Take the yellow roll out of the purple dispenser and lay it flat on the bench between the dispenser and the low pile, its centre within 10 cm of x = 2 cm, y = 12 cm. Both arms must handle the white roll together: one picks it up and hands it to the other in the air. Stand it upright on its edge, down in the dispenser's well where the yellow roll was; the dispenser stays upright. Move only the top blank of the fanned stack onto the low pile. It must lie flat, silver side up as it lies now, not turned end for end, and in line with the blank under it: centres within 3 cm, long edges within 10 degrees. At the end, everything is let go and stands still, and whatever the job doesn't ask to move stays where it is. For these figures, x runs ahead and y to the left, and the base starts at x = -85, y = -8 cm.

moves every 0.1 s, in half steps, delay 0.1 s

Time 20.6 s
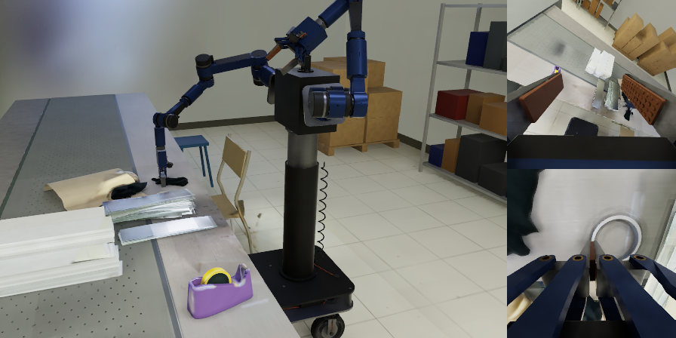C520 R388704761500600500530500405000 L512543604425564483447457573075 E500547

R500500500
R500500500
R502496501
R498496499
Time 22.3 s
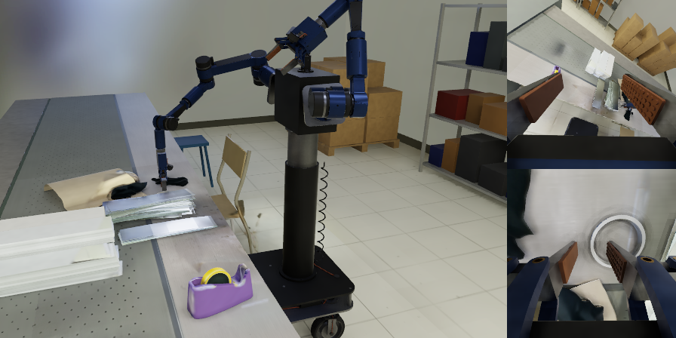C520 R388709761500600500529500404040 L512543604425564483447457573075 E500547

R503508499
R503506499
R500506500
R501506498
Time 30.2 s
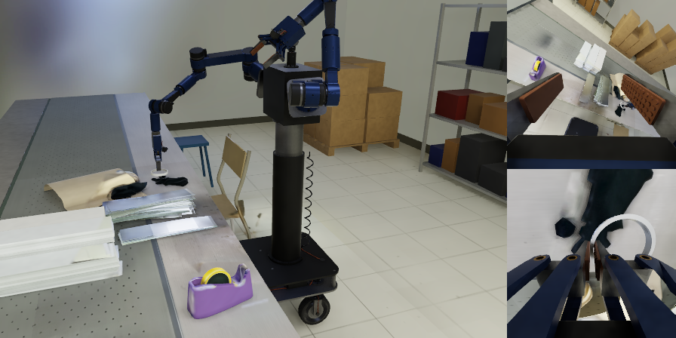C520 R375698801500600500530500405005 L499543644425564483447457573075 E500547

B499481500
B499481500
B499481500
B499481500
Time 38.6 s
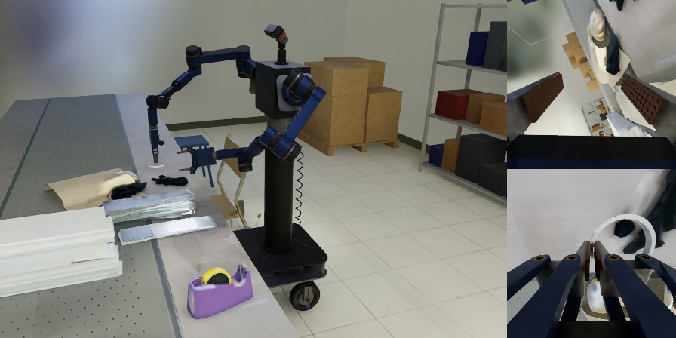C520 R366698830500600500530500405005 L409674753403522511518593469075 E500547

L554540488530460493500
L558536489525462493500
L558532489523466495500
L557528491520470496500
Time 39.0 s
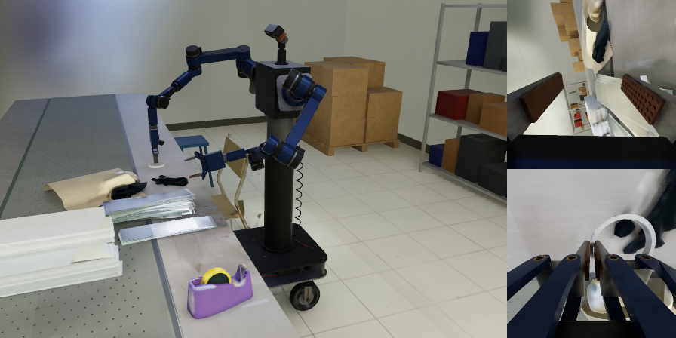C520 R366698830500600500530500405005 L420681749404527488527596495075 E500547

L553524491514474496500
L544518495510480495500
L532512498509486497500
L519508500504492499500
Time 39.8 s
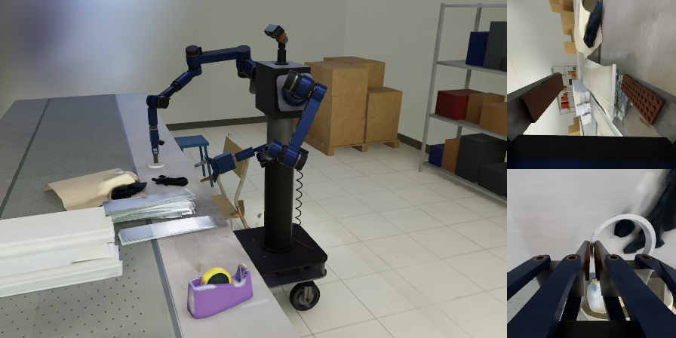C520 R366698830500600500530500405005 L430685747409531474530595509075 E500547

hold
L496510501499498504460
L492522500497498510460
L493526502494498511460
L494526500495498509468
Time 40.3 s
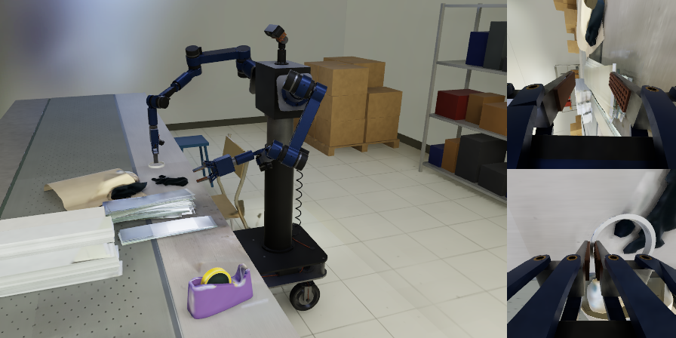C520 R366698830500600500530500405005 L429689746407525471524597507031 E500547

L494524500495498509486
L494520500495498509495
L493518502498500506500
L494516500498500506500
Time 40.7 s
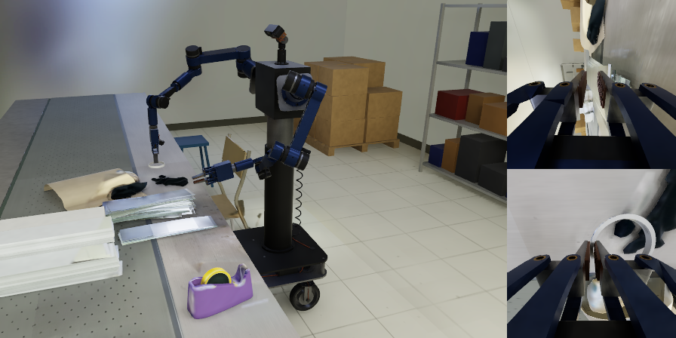C520 R366698830500600500530500405005 L427693746406519470518598504016 E500547

L496514499496498505500
L497514501496498505500
L495512503498500506500
L496512501499500504500
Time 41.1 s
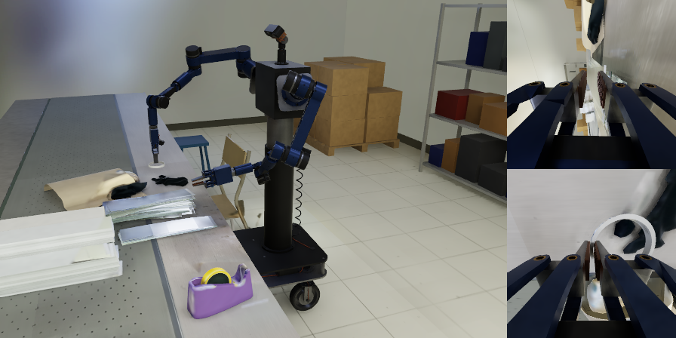C520 R366698830500600500530500405005 L426696746406514469514599502016 E500547

L498510499497498503500
L497508501
L497508503499500504500
L497508501
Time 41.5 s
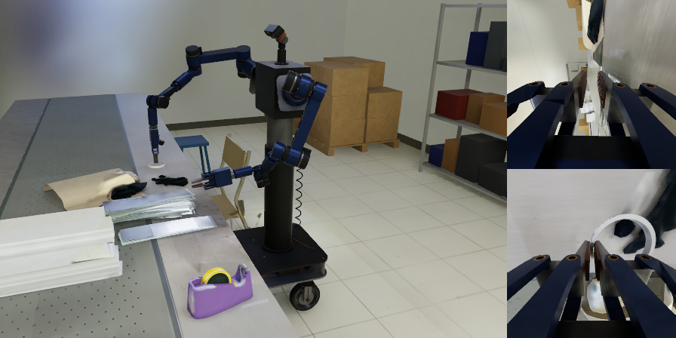C520 R366698830500600500530500405005 L425698746406511468511599501016 E500547

L498506499499500504500
L498506499
L498506499
L498504499499500502500
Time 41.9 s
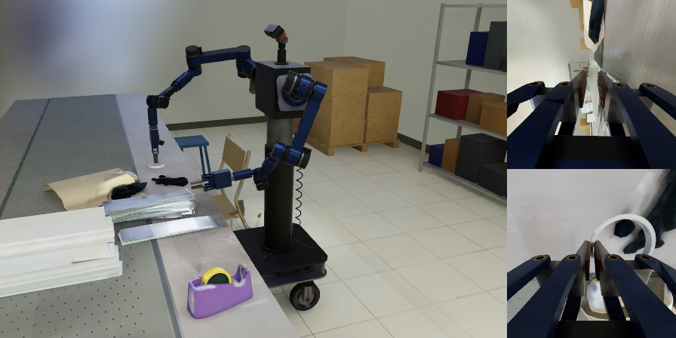C520 R366698830500600500530500405005 L425699746406509468510600500016 E500547

L497504501
L499504502499498502500
L500504500
L497504501497500501500
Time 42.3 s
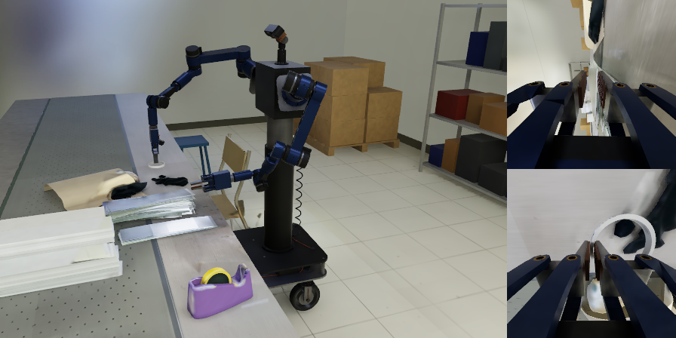C520 R366698830500600500530500405005 L425700746406508467509600500016 E500547

L497504501
L498504499
L498506499499500502500
L500506500
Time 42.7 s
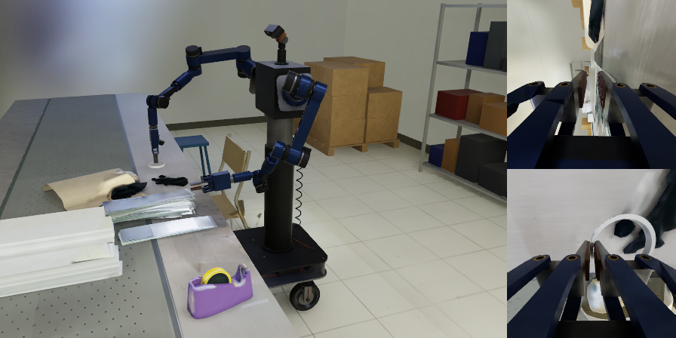C520 R366698830500600500530500405005 L424701746406506467507600499016 E500547

L499504502499500502500
hold
hold
hold
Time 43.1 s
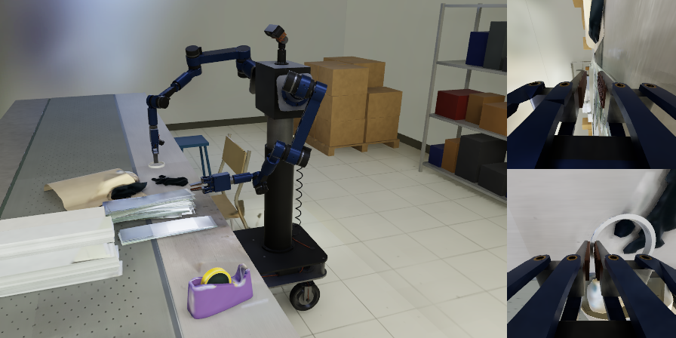C520 R366698830500600500530500405005 L424701746406505467506600498016 E500547

hold
hold
L500500500500500500515
L500500500500500500515
L500500500499500502511
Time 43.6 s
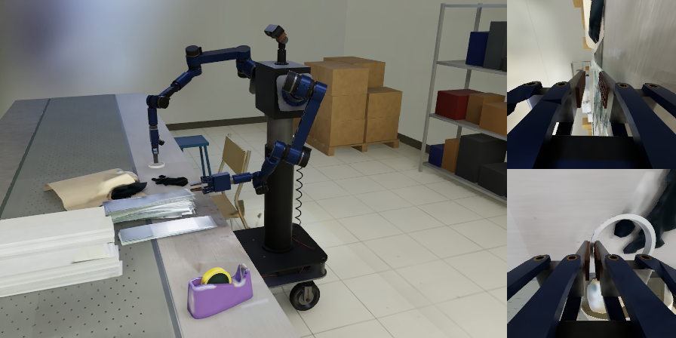C520 R366698830500600500530500405005 L424701746406506467506600498028 E500547

hold
hold
hold
hold
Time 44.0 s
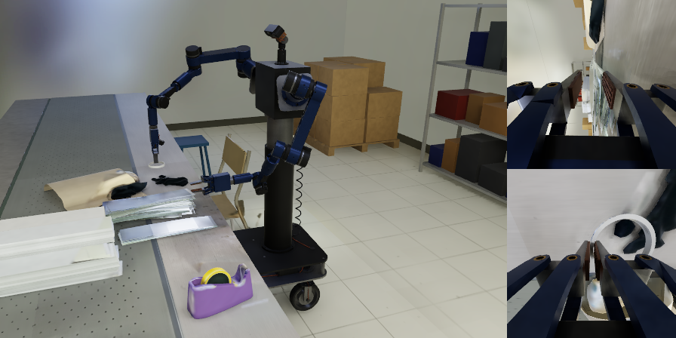C520 R366698830500600500530500405005 L424701746406505467506600498029 E500547

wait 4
L496500499500500500486
L492502498500500500486
L492502498500500500489
L494500498
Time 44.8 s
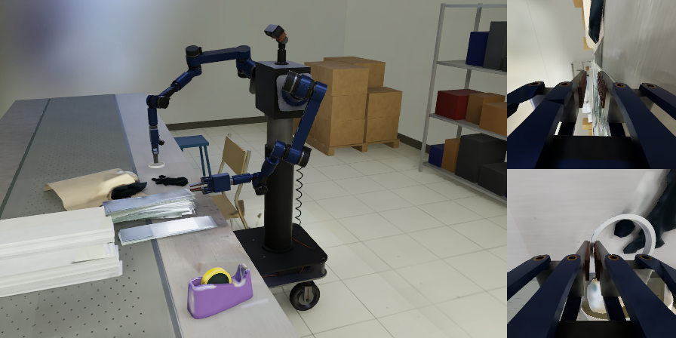C520 R366698830500600500530500405005 L423702746406505467506600498014 E500547

L494500498
L494500498
L494500498
L494502498
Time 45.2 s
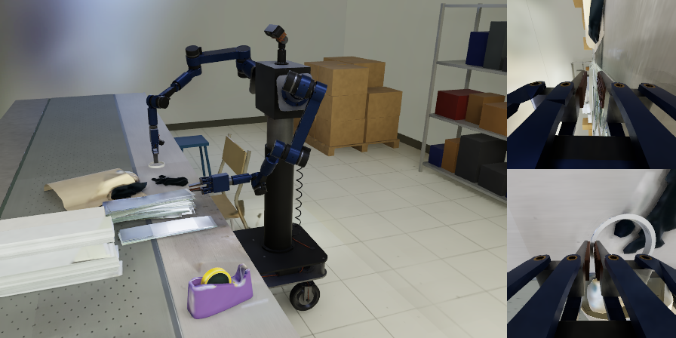C520 R366698830500600500530500405005 L422702746406505467506600498014 E500547

L494502498
L496500499
L496500499
L494500498
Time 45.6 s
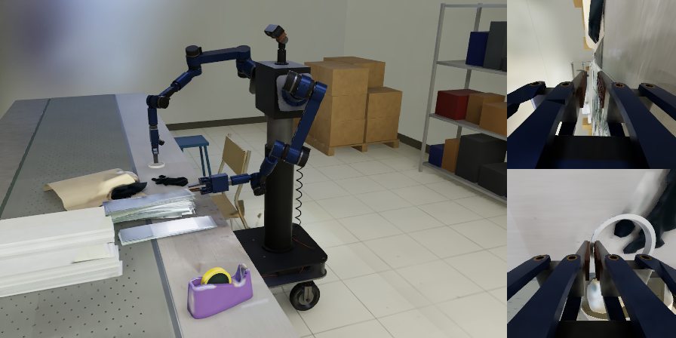C520 R366698830500600500530500405005 L421702745406505467506600498014 E500547

L494500498
L496500499
L496502499
L494502498
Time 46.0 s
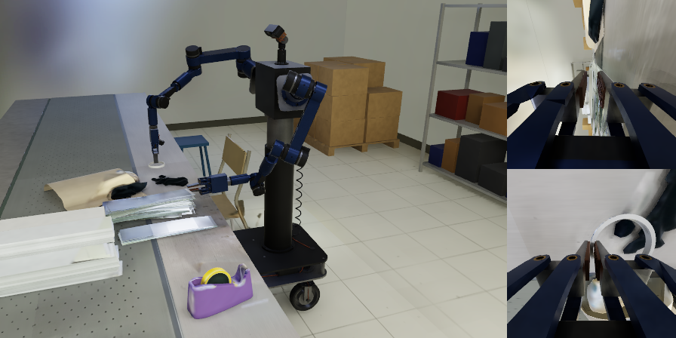C520 R366698830500600500530500405005 L420702745406505467506600498014 E500547

hold
hold
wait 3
L498498499500500500495
L496498501500500500495
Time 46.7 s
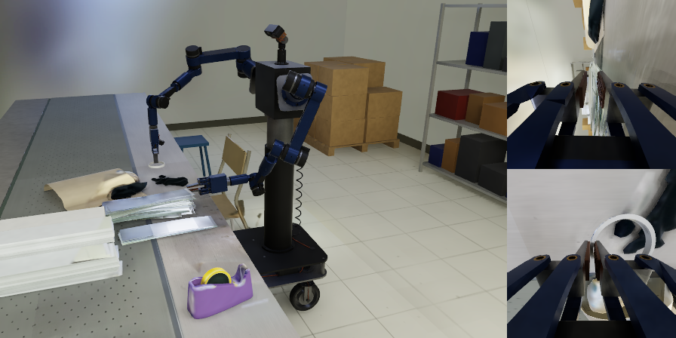C520 R366698830500600500530500405005 L420702745406505467506600498014 E500547

L494500498
L496500499
L496500499
L496500499
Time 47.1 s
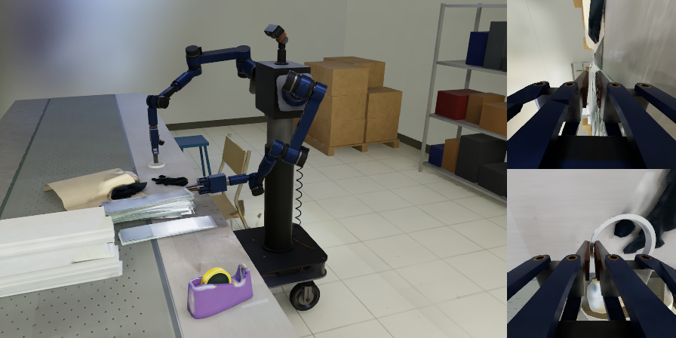C520 R366698830500600500530500405005 L419702745406505467506600498010 E500547

L494498498
L494498498
L496500499
L496500499
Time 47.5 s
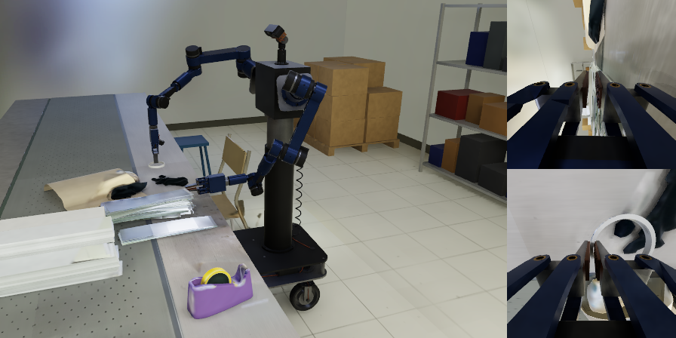C520 R366698830500600500530500405005 L418702745406505467506600498010 E500547

L494498498
L496498499
hold
hold
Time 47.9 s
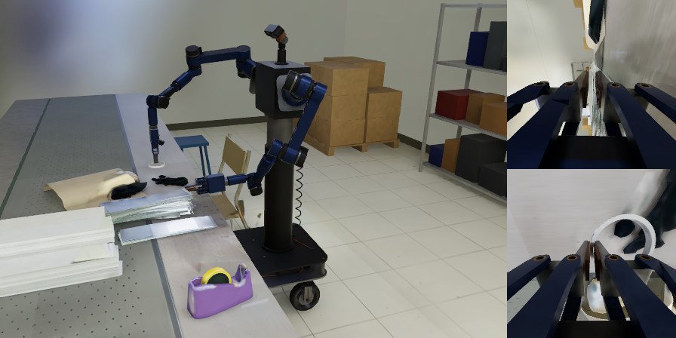C520 R366698830500600500530500405005 L417702745406505467506600498010 E500547

hold
L499498502
L501496504
L499496502
hold
L497500501
L497500501
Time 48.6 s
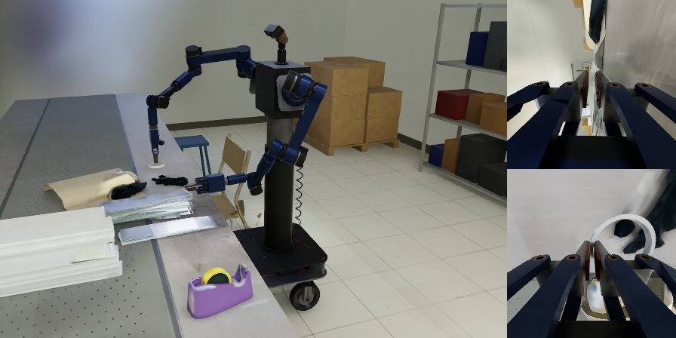C520 R366698830500600500530500405005 L417701745406505467506600499010 E500547

L496498501
L494498500
L496500501
L496500501
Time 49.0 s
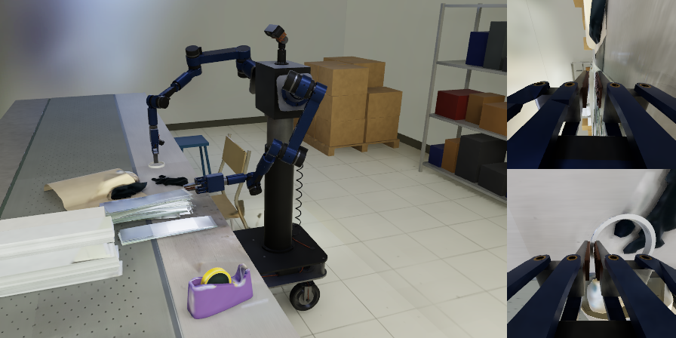C520 R366698830500600500530500405005 L416701745406505467506600499010 E500547

hold
hold
hold
hold
L500500500500500500491
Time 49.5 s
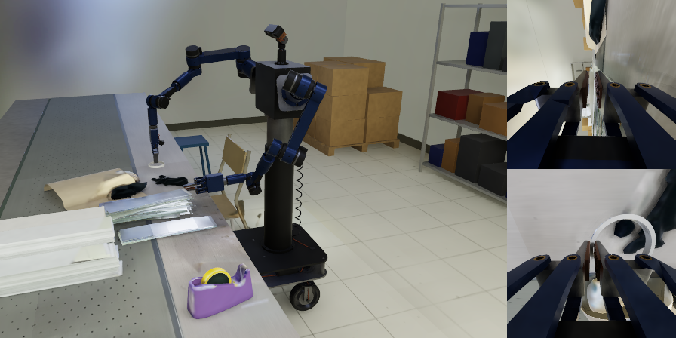C520 R366698830500600500530500405005 L416701745406505467506600499007 E500547

L500500500500500500491
hold
hold
hold
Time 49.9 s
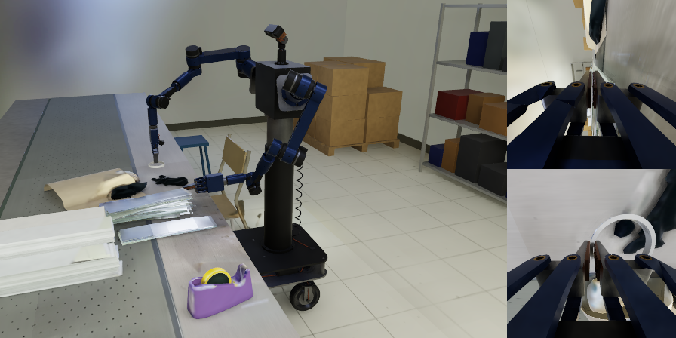C520 R366698830500600500530500405005 L416701745406505467506600499001 E500547

hold
L504498501499500504499
L506496502495500509499
L510498503496500507499
L511500506
L511500506
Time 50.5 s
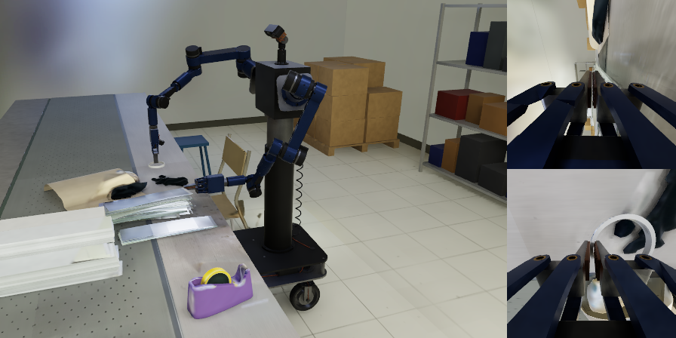C520 R366698830500600500530500405005 L417701745405501467502600496001 E500547

L510500503
L508500502
L508500502
L508500502
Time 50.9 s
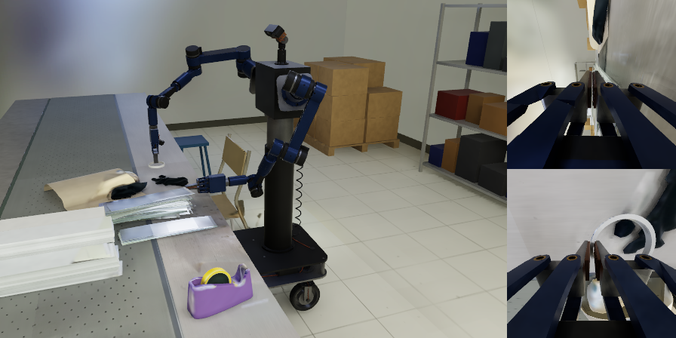C520 R366698830500600500530500405005 L419701746405501467502600497001 E500547

L506500502
L506500502
L506502502
L503502503
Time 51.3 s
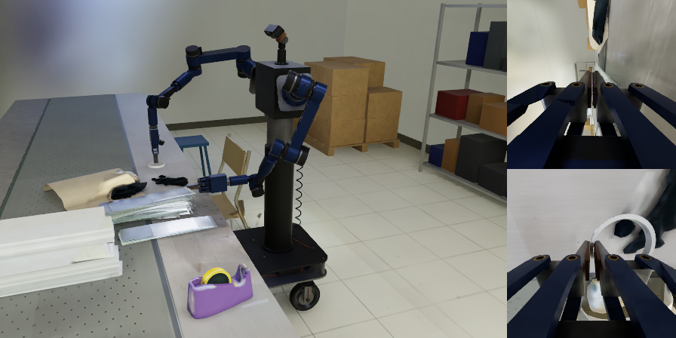C520 R366698830500600500530500405005 L420701747405501467502600497001 E500547

L503500503
L506498502
L506500502
L505500504
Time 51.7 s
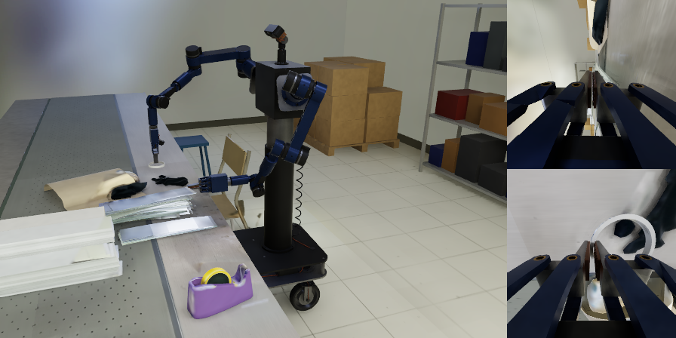C520 R366698830500600500530500405005 L421701747405501467502600497001 E500547

L504500501
L504500501
L506500502
L506500502
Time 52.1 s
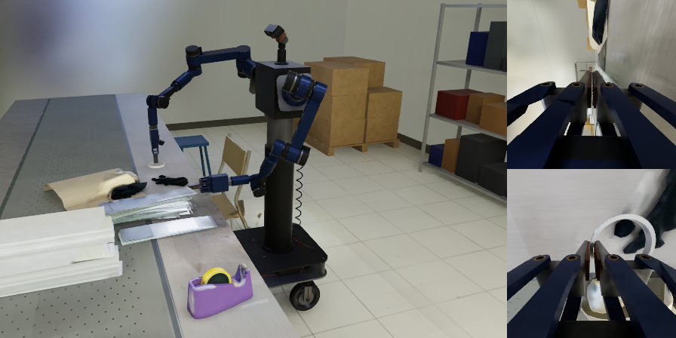C520 R366698830500600500530500405005 L422701747405501467502600497001 E500547

hold
hold
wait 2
L499488502502500501499
L502476501
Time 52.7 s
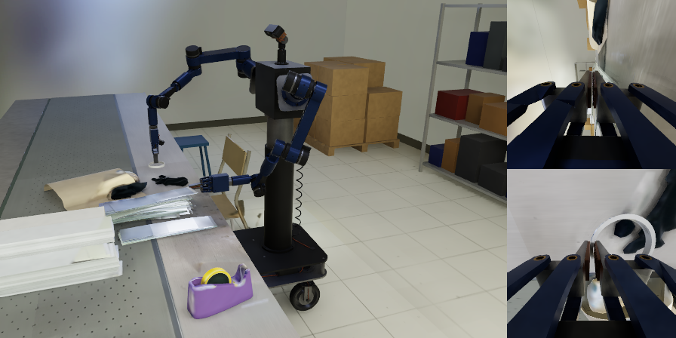C520 R366698830500600500530500405005 L422700748405501468502600497001 E500547

L503472499504500501499
L501474498
L500472500504500501499
L502472501506500502499
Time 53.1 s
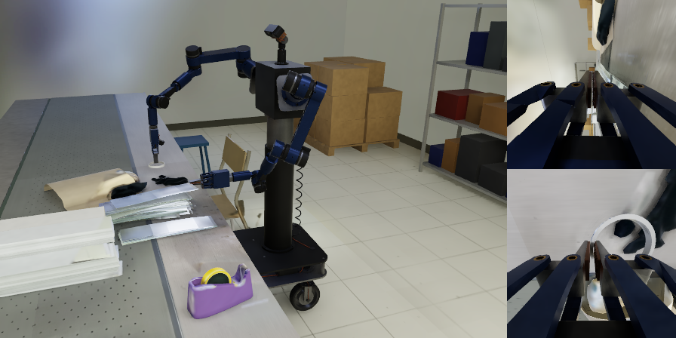C520 R366698830500600500530500405005 L423693748405501468501600500001 E500547

L502484501
L500496500
hold
hold
